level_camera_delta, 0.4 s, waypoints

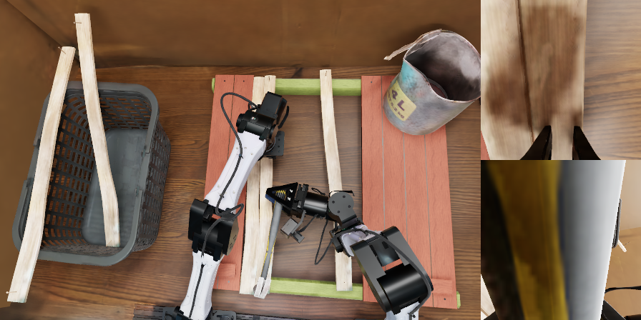R -48 993 179, -96 2 28, 3 -99 15, 36. L -59 1063 317, 1 100 8, 100 0 -8, 13. Camera 1128, -12 96 26, 99 13 0

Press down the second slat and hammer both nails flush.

R502501501501500500464 L498511503501500500499
